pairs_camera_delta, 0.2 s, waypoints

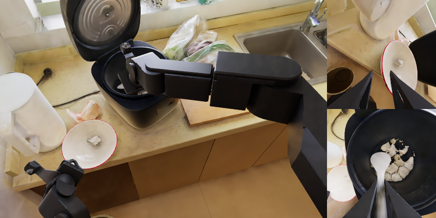R -96 -74 753, -29 20 94, 86 -37 34, 16. L -291 181 729, -19 -25 95, 59 -80 -10, 40. Camera 773, 0 -56 -83

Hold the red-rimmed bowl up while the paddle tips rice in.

R: position x=-6 y=-5 z=+22 rotation rx=-6.9 ry=+3.4 rz=-1.5 grip=-16 | L: position x=+5 y=+7 z=-48 rotation rx=+0.9 ry=-1.4 rz=+0.7 grip=+1
